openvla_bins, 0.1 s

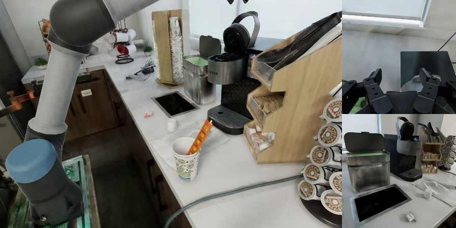R 268 -456 764, 64 40 65, 53 39 -76, 66. Camera 497, -9 -86 -50

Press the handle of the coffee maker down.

128 128 128 128 128 128 188
